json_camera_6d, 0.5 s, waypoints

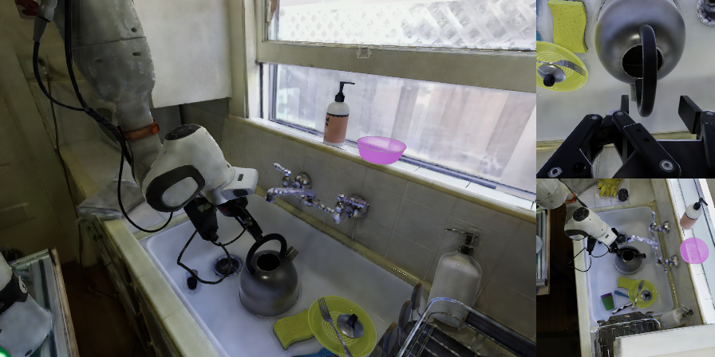R -40 147 719, 37 70 61, -53 -38 76, 56. Camera 559, 1 -88 -47
{"arm": {"position": [-0.040, 0.147, 0.719], "rotation": [-0.761, 0.608, -0.227, -0.531, -0.382, 0.756], "gripper": 0.056}}

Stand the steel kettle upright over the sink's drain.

{"arm": {"position": [-0.019, 0.182, 0.753], "rotation": [-0.752, 0.615, -0.240, -0.547, -0.377, 0.748], "gripper": 0.055}}
